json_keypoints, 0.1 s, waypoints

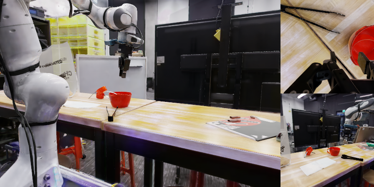R 471 -35 195, 1 14 -99, 67 73 11, 44. Camera -390 -576 243, 88 45 -14, 45 -89 1
{"arm": {"points": [469.2, -51.9, 313.7, 449.0, -58.3, 191.3, 492.2, -11.5, 198.5]}}

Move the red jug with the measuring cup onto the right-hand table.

{"arm": {"points": [495.7, -8.3, 305.5, 478.6, -17.6, 182.8, 532.1, 17.9, 189.6]}}
